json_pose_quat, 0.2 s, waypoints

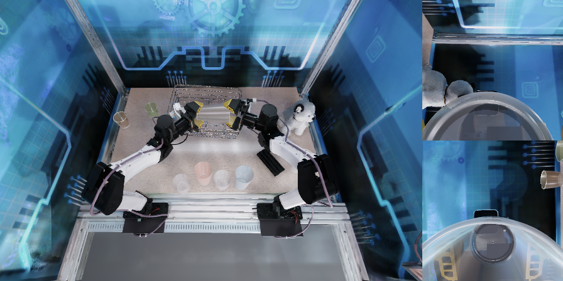R 357 -53 290, 42 91 0, -1 0 -100, 81. L 355 48 290, 69 -72 0, 1 1 100, 80. Camera -170 1 957, 50 1 -87, 1 -100 0
{"right": {"position": [0.357, -0.053, 0.290], "rotation": [0.691, -0.691, 0.153, -0.148], "gripper": 0.081}, "left": {"position": [0.355, 0.048, 0.290], "rotation": [0.660, 0.653, 0.266, 0.259], "gripper": 0.080}}

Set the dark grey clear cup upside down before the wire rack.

{"right": {"position": [0.358, -0.053, 0.291], "rotation": [0.690, -0.690, 0.156, -0.152], "gripper": 0.071}, "left": {"position": [0.355, 0.047, 0.288], "rotation": [0.657, 0.656, 0.264, 0.260], "gripper": 0.065}}
